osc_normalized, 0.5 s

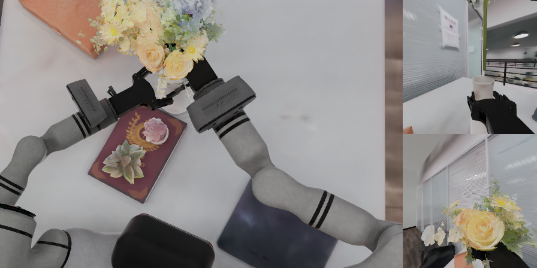R 420 138 515, 57 82 -1, 82 -57 0, 53. L 403 149 198, 81 -57 -18, -57 -82 0, 64. Camera 133 -51 1344, 16 7 -98, 39 -92 0

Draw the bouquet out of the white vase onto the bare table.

[-0.004, 0.002, -0.018, -0.003, 0.008, 0.000, 0.61, 0.000, 0.000, 0.000, 0.000, 0.000, 0.000, -1.00]
